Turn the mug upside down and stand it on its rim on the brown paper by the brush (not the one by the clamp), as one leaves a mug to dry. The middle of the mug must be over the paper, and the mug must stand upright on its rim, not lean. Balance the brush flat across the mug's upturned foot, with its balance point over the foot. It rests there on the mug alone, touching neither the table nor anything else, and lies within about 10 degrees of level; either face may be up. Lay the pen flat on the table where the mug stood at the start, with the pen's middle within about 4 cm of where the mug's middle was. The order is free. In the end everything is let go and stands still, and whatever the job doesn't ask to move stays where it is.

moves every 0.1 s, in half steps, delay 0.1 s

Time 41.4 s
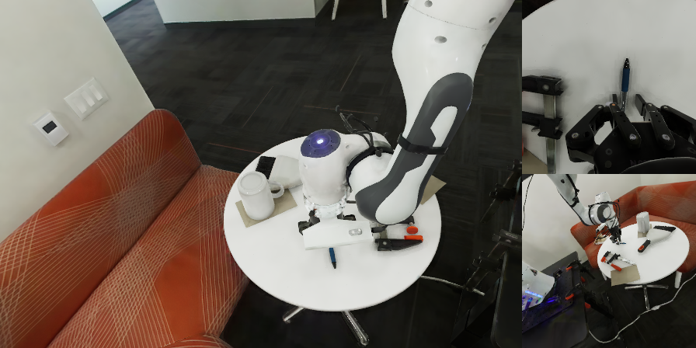C546 R511676347502600499400502497038e583522345

R509496501
R509496501
R509496501
R509496501
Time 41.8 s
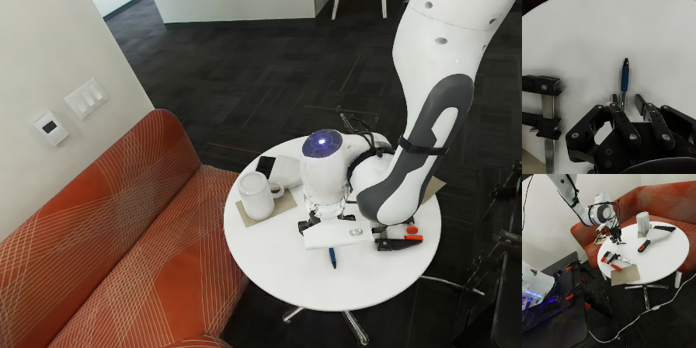C546 R511676347500600499400500497038e583522344

R509496501
R509496501
R509496501
R509496501
R509496501500502500462
R509496501500502500462
R512496501500502500466
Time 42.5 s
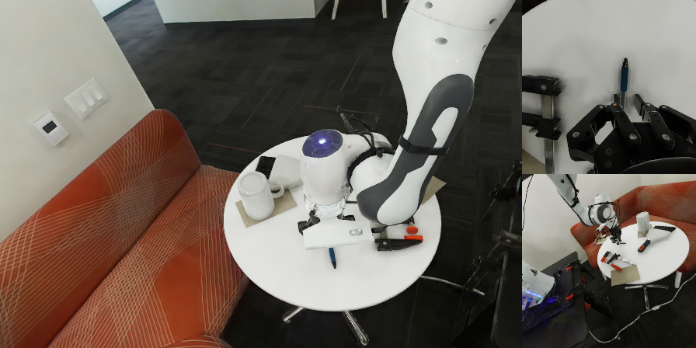C546 R511676347500600499400500497030e583521344

R510498499500500500475
R511492498500500500485
R512486496500500500491
R512486496500500500491
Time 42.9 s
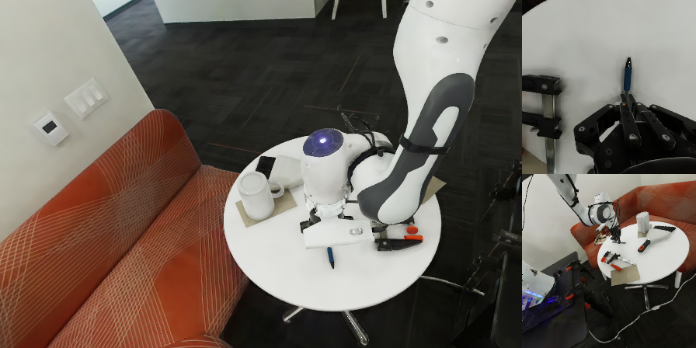C546 R511676347500600500400500498009e583521344

R512486496500500500491
R512486496
R512486496
R512486496
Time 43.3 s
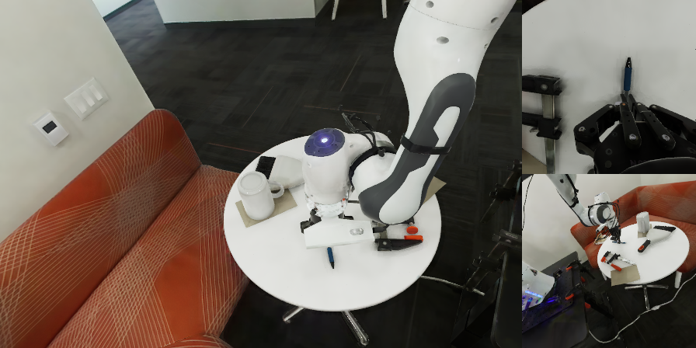C546 R511676347499600500400499498009e583521344

R512486496
R511470498
R504452501
R501424506
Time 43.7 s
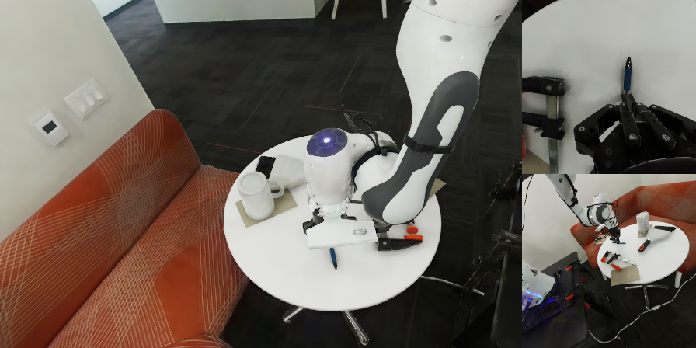C546 R512675347500600500400500498009e584519344

R502400511500498500491
R514408536499490497491
R525424563498484496491
R533446580496478495491
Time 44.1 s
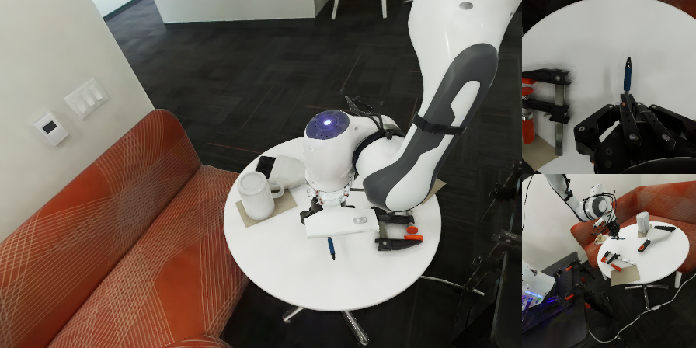C546 R512665349498600501400499496009e588513344

R535468588496474495491
R534482590495472497491
R530488588495470497491
R520490559497476498491
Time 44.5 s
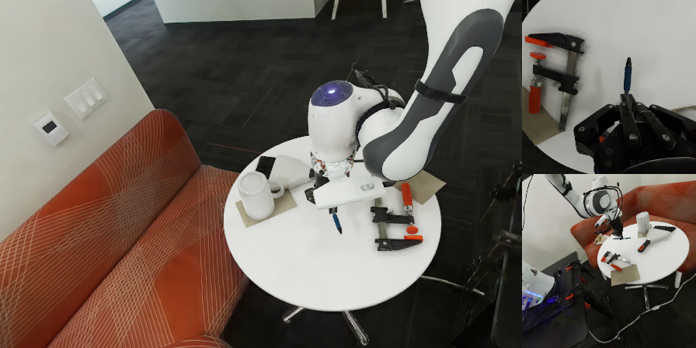C546 R517660363499600501401500486009e594509350

R517492562497476498491
R516492566497474498491
R517492579497470498491
R510492564497476498491
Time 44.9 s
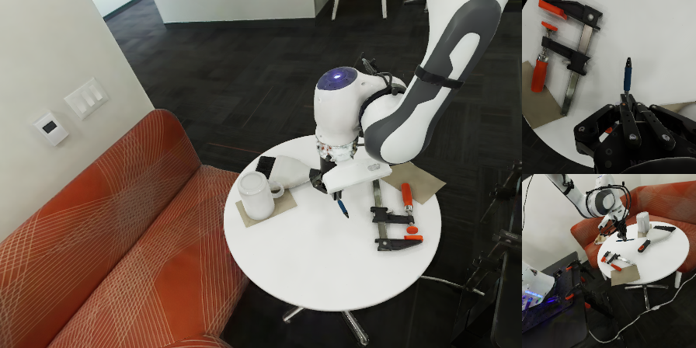C546 R521660372500600501403500477009e597509354

R509494573497476498491
R507494577497474498491
R508496589496470499491
R500498572496478499491
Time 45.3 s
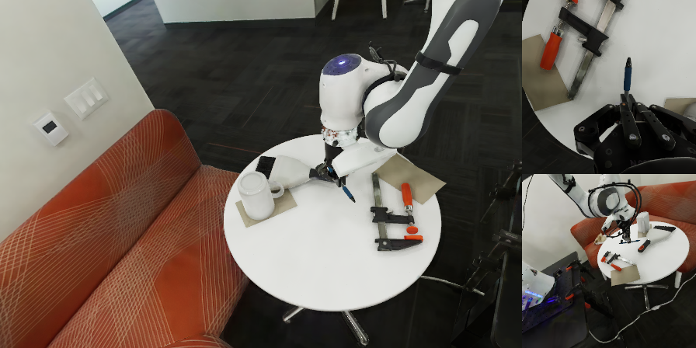C546 R525659382500600501405501467009e601509359

R501502578496476499491e516522537
R502504580496474499491e515526539
R503506589496472499491
R498506571496478499491
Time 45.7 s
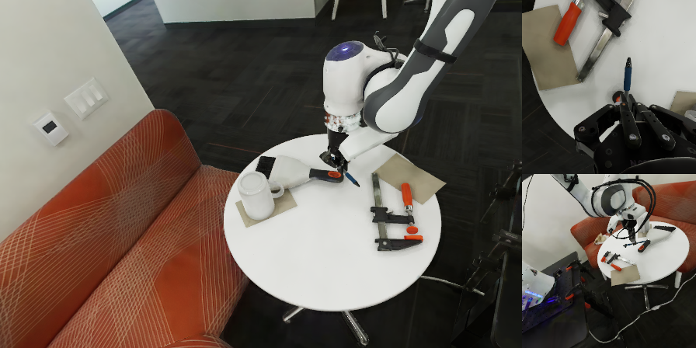C546 R529658392500600502410501457009e604510363

R501506578494478501491
R502506583494476501491
R504506594493472500491
R499506574493480500491
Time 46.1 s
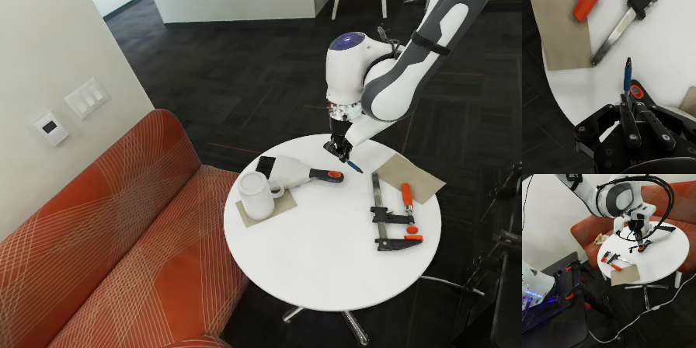C546 R532658405501600503415502447009e607511367

R498506578494478501491
R499506581494476501491
R503504593494472501491
R498504575494478501491
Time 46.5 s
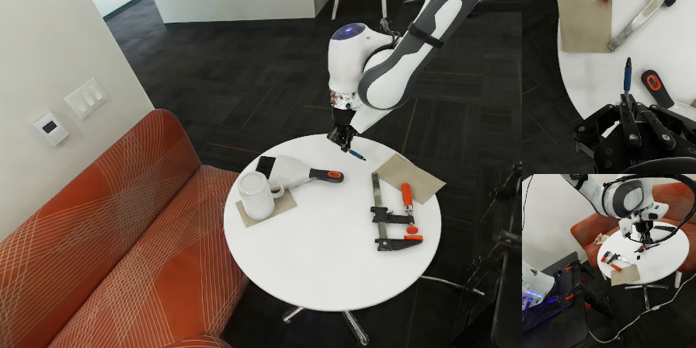C546 R535658415501600502421502439009e610514371

R501506582494478501491
R503506586494476501491
R505506593494472501491
R507522598493474503491
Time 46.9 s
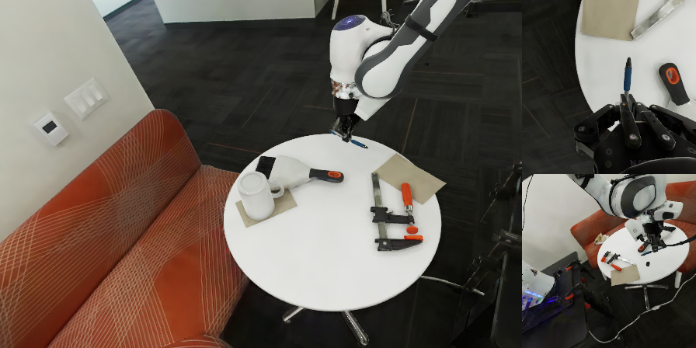C546 R538658426502600502427503431009e613517375

R505536593493476503491
R499540574495480504491
R490550551495486504491
R485550533495490504491
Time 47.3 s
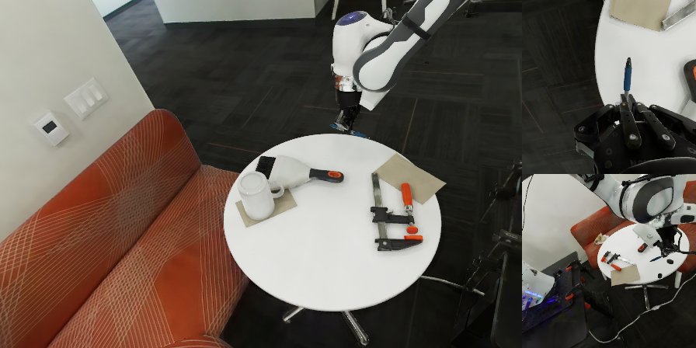C546 R542662436501600502434502425009e615523380

R483548525496492502491
R483538525496494502491
R483532525498494503491
R483526525498494503491
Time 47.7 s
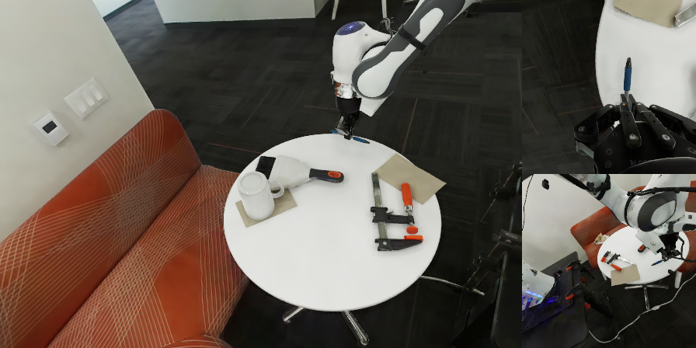C546 R542668437502600500436501424009e615528382

R484524523498494503491
R484524523
R484522523e488532507
R484522523e489532505
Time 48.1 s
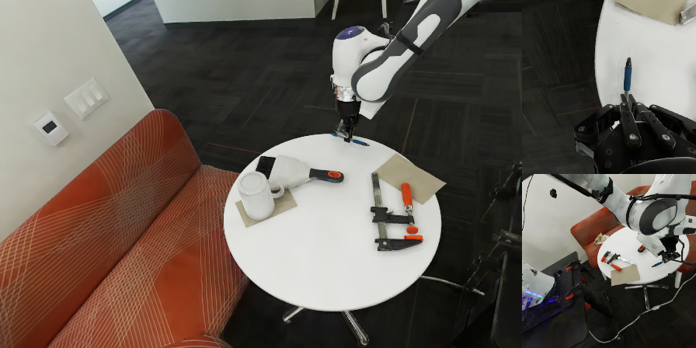C546 R542671437502600500436501423009e614531383

R484520523
R483516522
R483512522
R483510522
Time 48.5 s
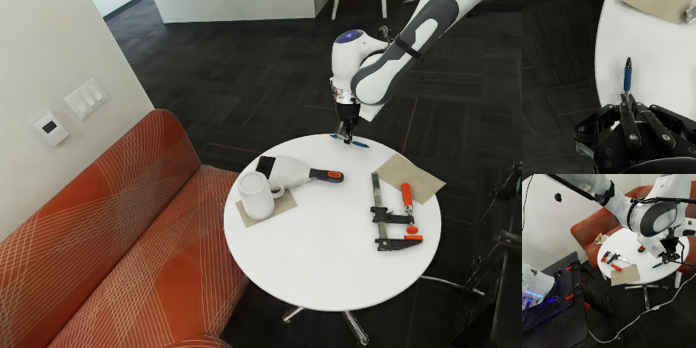C546 R542673437502600500437501423009e613532383

R483508522
R485506519
R490504515
R494502508
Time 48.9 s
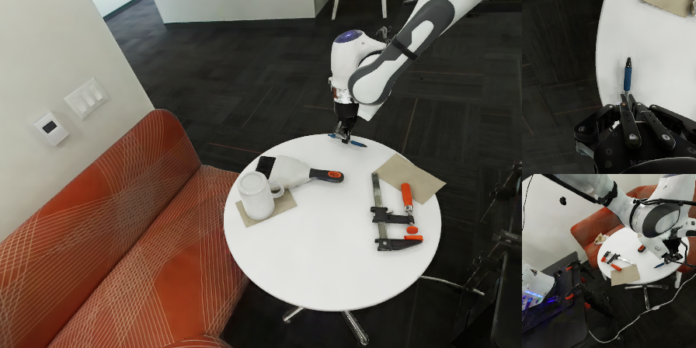C546 R540674439501600500437500422009e613534383

hold
hold
R502498497
R503498495
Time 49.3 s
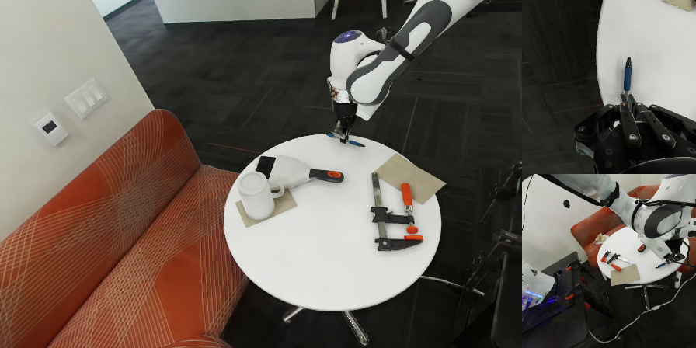C546 R539674440500600500438499422009e613536384

R505498496
R505498496
R505498496
R505498496
R505498496
R505496496
R505496496501502498540
R505496496501502498540
R502496497501502498540
R502496497501502498540
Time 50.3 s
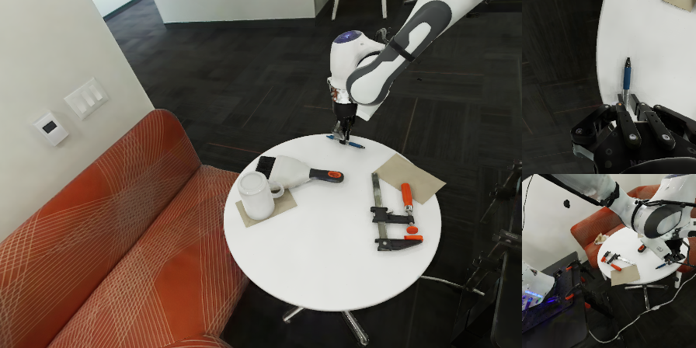C546 R539674440500600500438500422024e613536384

R502496497500502500531
R504496498500502500523
R503496499500502500514
R503496499500500500506
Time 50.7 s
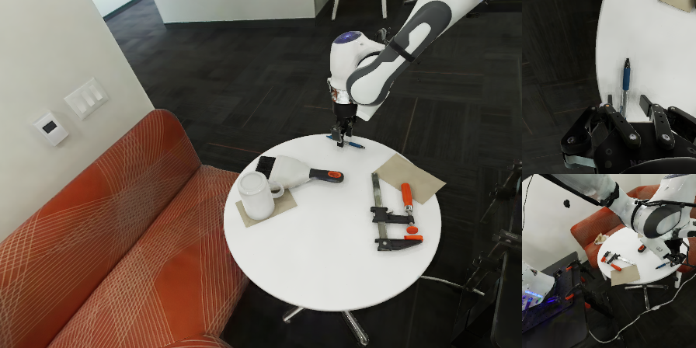C546 R540674440500600500438500422057e612536383

R502496501
hold
hold
hold
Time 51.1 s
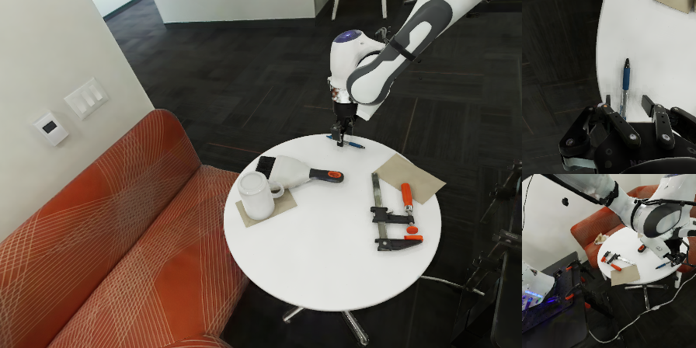C546 R540674440500600500437500422060e613535383

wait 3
R500484500
R500468500
R499438497
R497414493
R482400469497494501500
R470394448497490501500
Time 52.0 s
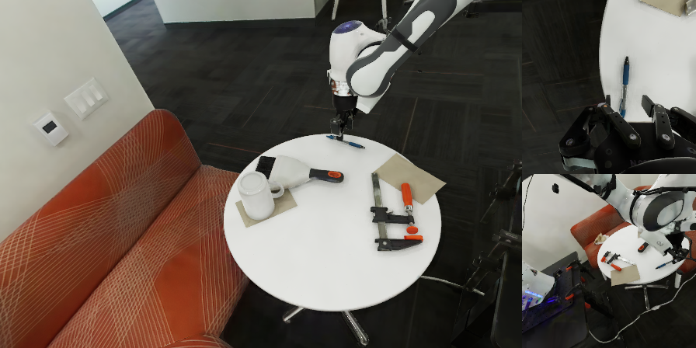C546 R539666441500600501438501422060e613530382

R457420428497484501500
R448448415497480501500
R452476420498480499500
R450490421498478499500
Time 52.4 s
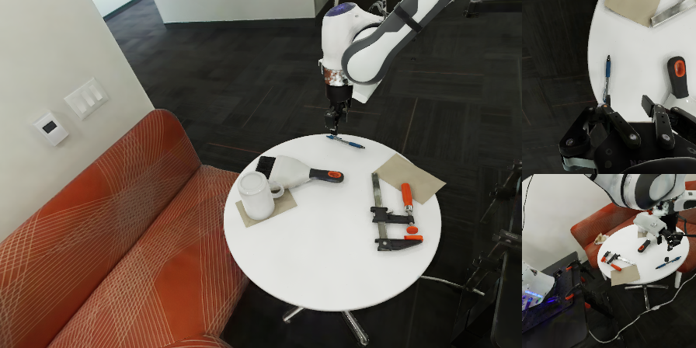C546 R533654432500600500443500418060e614521378

R447494424500478500500
R449492432500478500500
R445492435503478499500
R446492440503478499500
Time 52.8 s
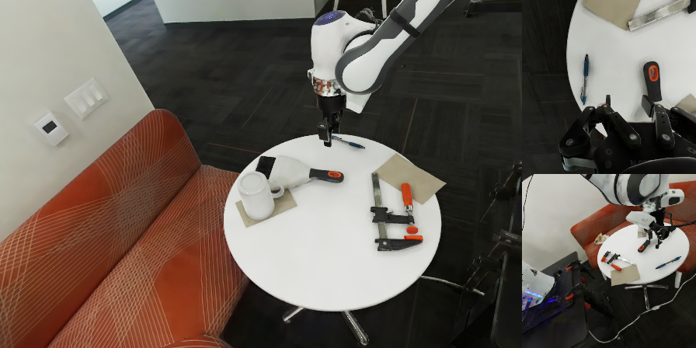C546 R525654420500600498450499413060e610519375

R450492445503478499500
R466494465503484499500
R472496474503486499500
R476500479503488499500
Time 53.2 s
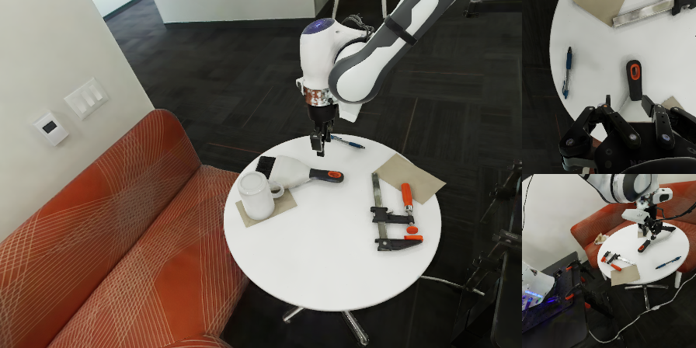C546 R519653411500600499457499410060e607519372

R474500478503488499500e482502488
R474502478502488501500e480502487
R476502482502490501500
R480504487502492501500
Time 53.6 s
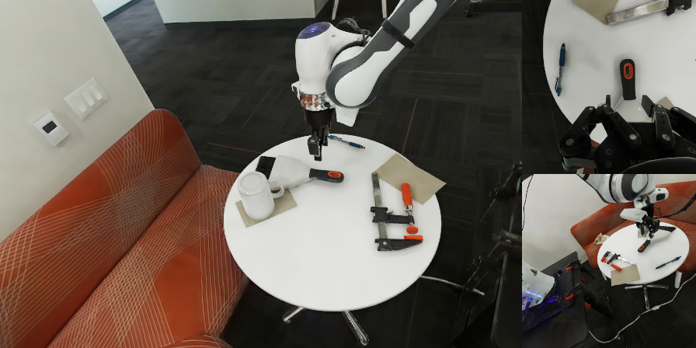C546 R516653407501600499460499408060e605519371

R481504489502492501500
R479504491502492501500
R478504490502492501500
R478504493502494501500
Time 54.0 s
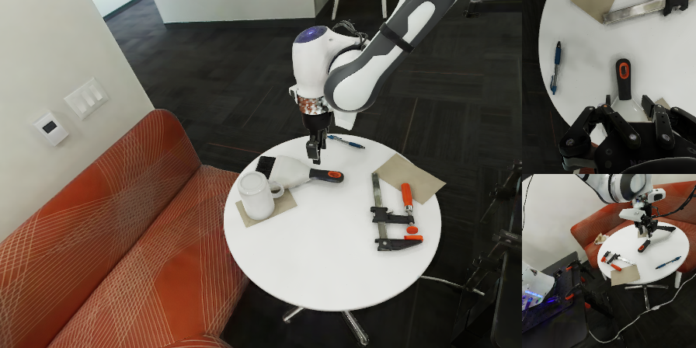C546 R515654405501600499462500407060e604519370

R482504498501494503500
R484504502
R487504506
R487504506
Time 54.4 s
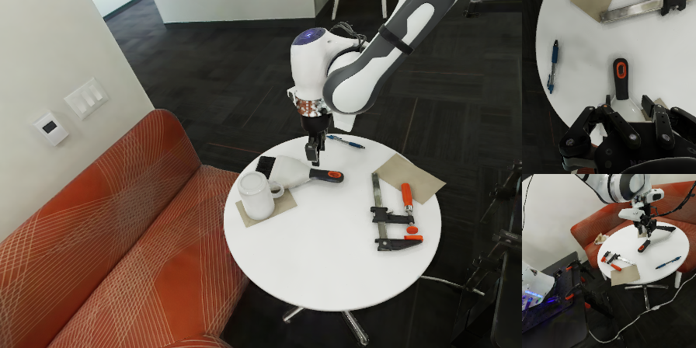C546 R514654403501600499463500407060e603519370

R485504504
R486504503
R485504504
R486504503
R488504504
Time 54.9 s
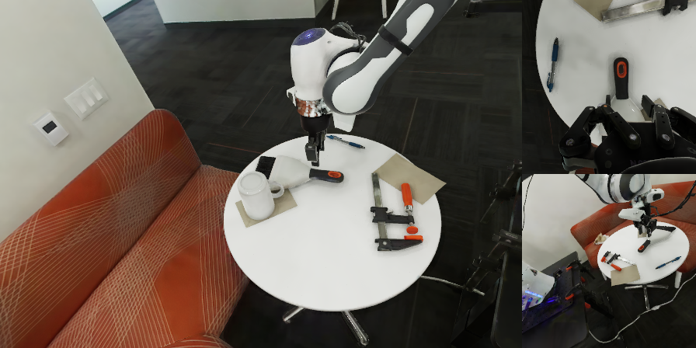C546 R513654403501600499465500406060e603519369

R492504502
R494506501
R497506501
R499504502
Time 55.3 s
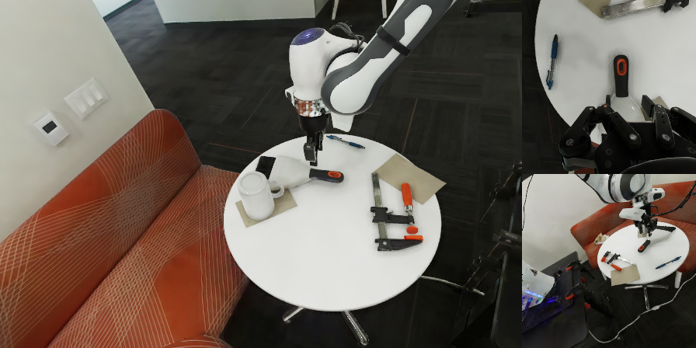C546 R512654404500600500465500406060e602520369

hold
hold
hold
hold
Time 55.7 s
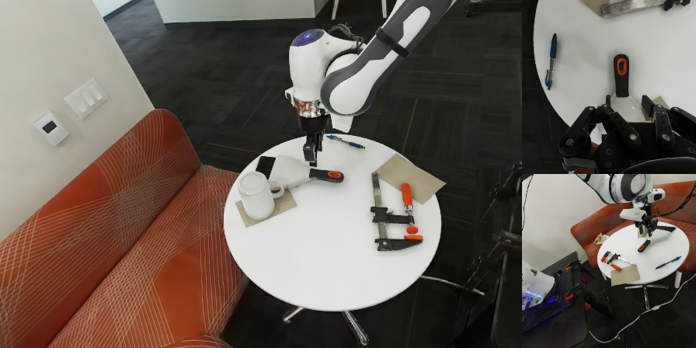C546 R512654404500600499465500406060e602520370

hold
R499512497501496498500
R497526498501494498500
R494552498501490498500
R491568499503490499500
R491560503503492499500
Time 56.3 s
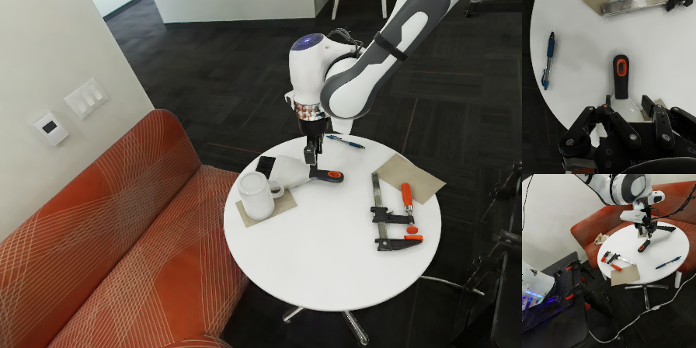C546 R512658403501600499467499406060e601522370

R492558504503494499500
R493550507504494501500
R492544509504496501500
R494534508504496501500
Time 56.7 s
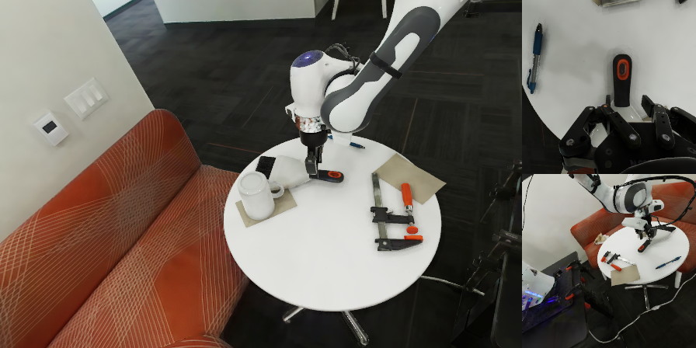C546 R511666402501600498469498405060e599528371

R494530508
R494524508
R494522508
R496522507
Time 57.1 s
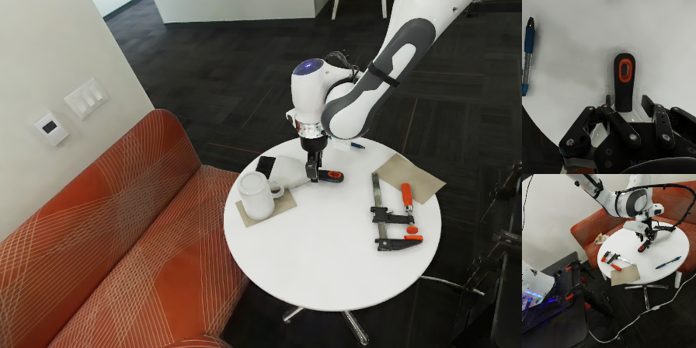C546 R511671403500600498470498405060e598532372

R496518507
R497518508
R497520508
R497516508
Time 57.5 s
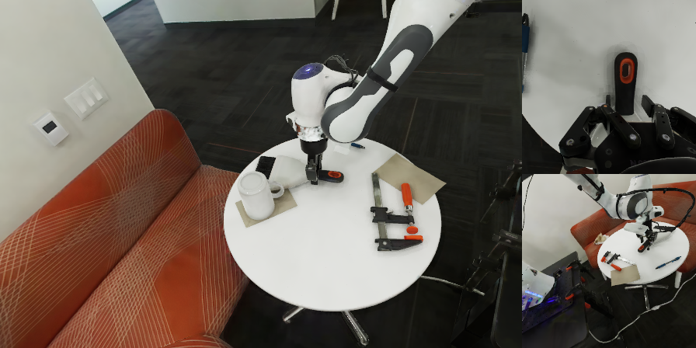C546 R511673403500600498470498405060e597534372

R498510506
R497506505
R497502505
R498502506
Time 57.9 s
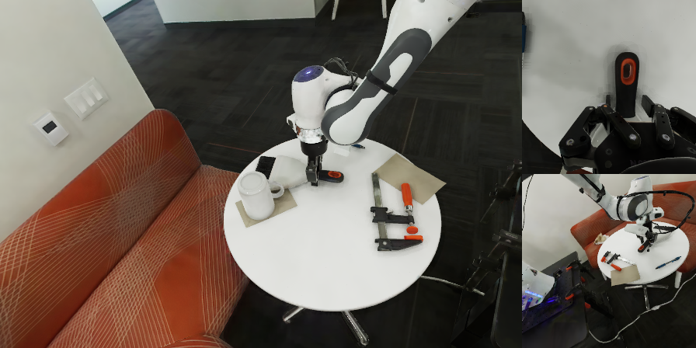C546 R511675403500600498470498405060e597535372

R498502506
R499502504
hold
hold
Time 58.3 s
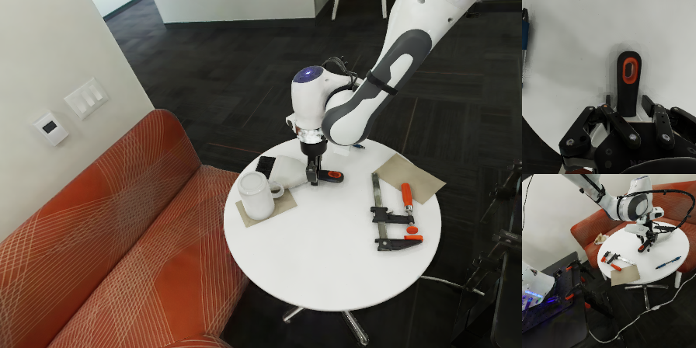C546 R511675403500600500472500404060e597535372

hold
hold
hold
R500500500500502500460
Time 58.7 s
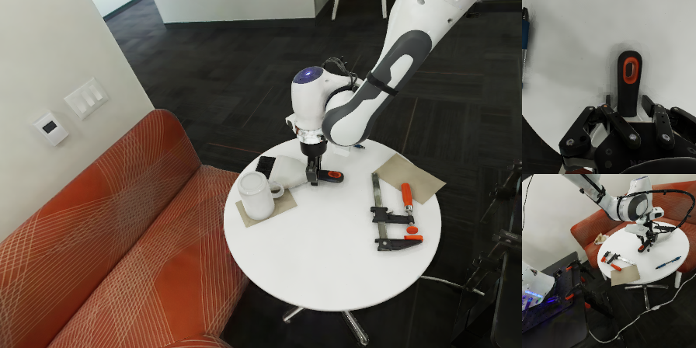C546 R511675404500600500472500404060e597535372

R500500500500502500460
R500500500500500500460
R500500500500500500460
R500500500500500500462
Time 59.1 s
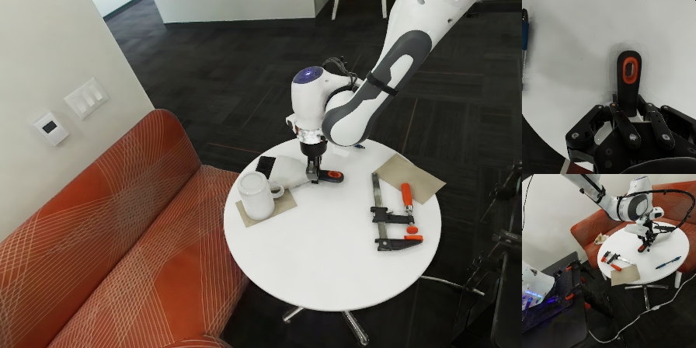C546 R511675404500600500471500404037e596535372

R500500500500500500464
R500500500500500500464
R500500500500500500464
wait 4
R502486501
R502472504
R504444508
R508416510
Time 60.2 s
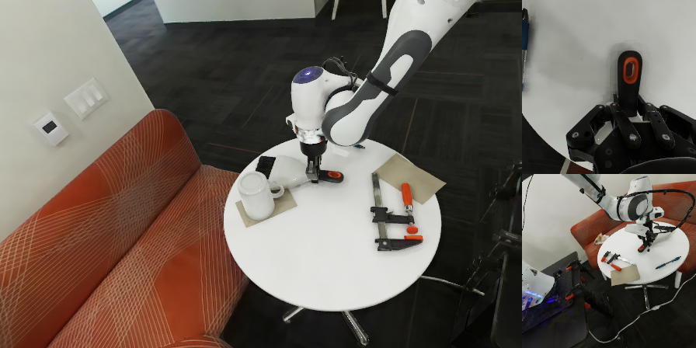C546 R510675404500600500471500404036e597534372

R513376509
R521346502
R527326492496500495490
R533364483494498494490
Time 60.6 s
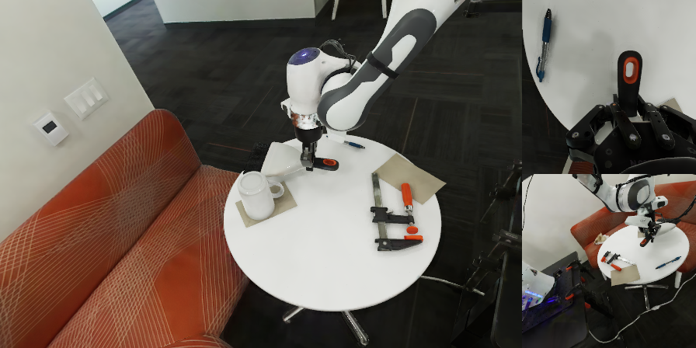C546 R508664408498600503470502405036e598530371

R536364476494496494490
R512386443492496494490
R487396415492494494490
R471424399493494496490
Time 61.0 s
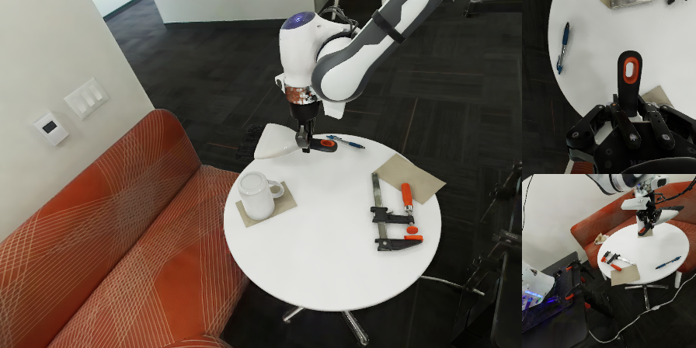C546 R506643407499600503469503405036e602518368

R466450396493496496490
R466472400496498495490
R481482427496500495490
R477484434496500495490
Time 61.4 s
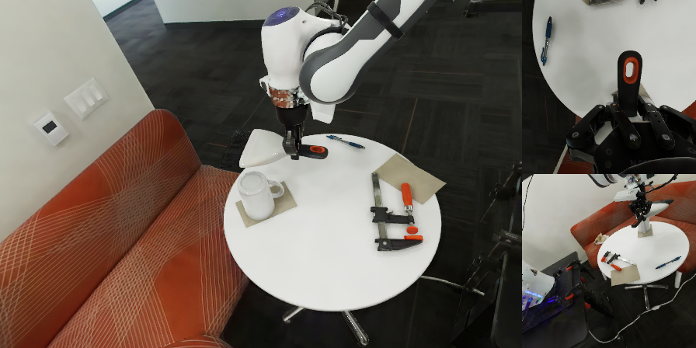C546 R498638393498600502471502404036e600515363

R474482442496500495490
R470482444496502495490
R475484454e481498475
R478490461e481502478
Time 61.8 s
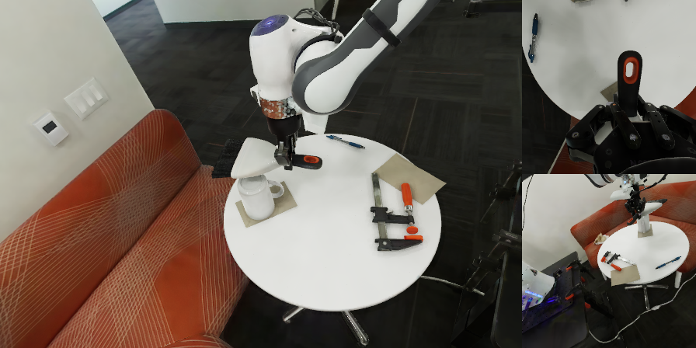C546 R494637385499600502471502404036e597515360

R482496466
R484498470
R486498474
R488496478495500497490
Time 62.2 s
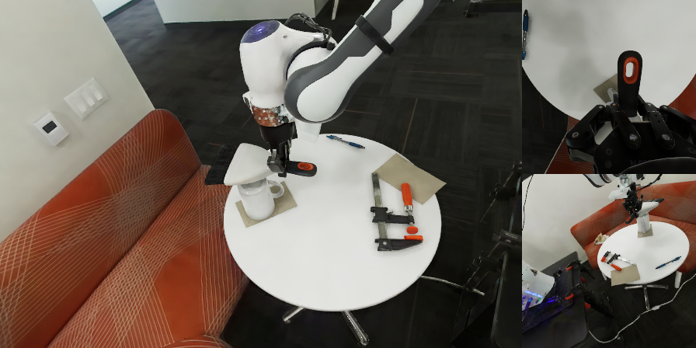C546 R490637380499600502471502404036e594515357

R494494484
R498498489495500497490
R499502490496502495490
R499506490496502495490
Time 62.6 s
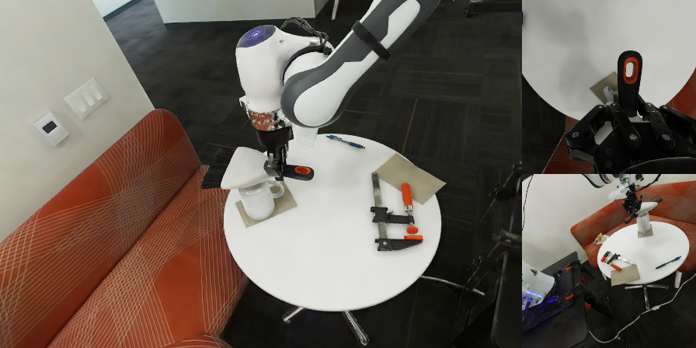C546 R487638378499600502472502404036e593517356

R498508489
R499504490
R500498493
R503494495
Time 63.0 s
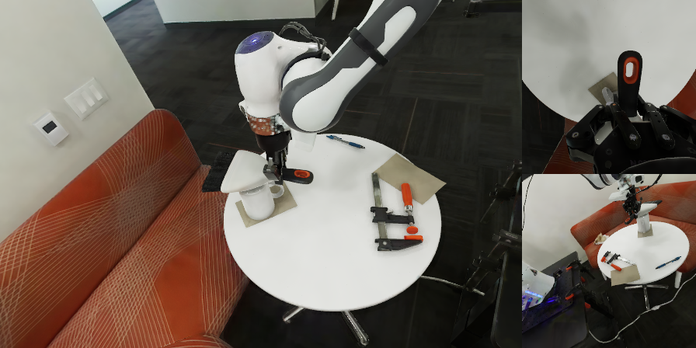C546 R487640376499600502471501404036e592518356

R504490498
R504490498
R505490496
R503492495
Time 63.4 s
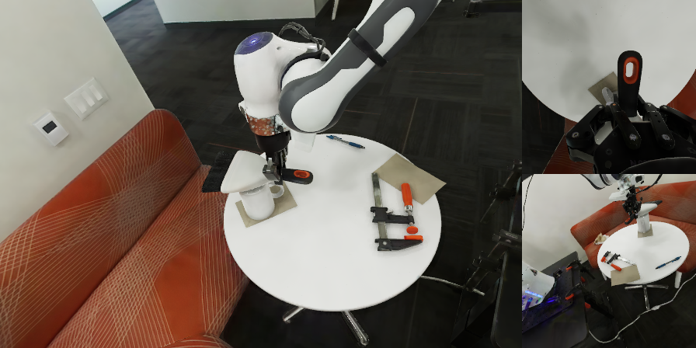C546 R487640377499600502471502404036e591518356

R503494495
R503496495
R502496497
R503498499
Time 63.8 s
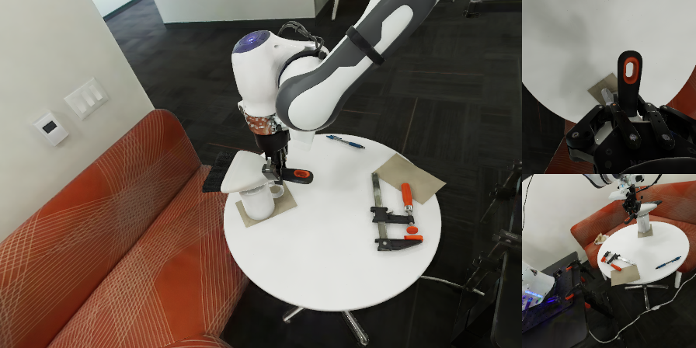C546 R487639376501600501470501405036e591518356

hold
hold
hold
hold
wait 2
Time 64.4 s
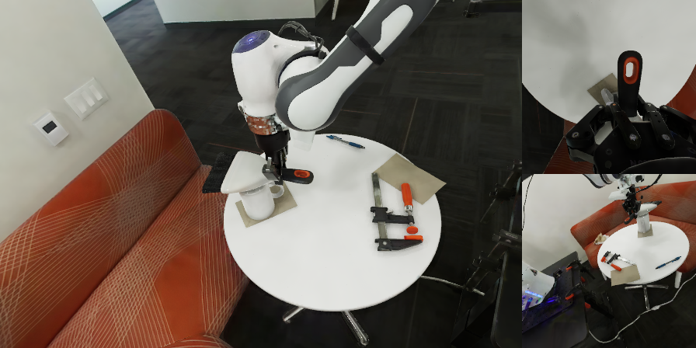C546 R487639376501600500471501404036e591518356

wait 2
R503506502
R505512503
R505516503
R505522503
R504526501
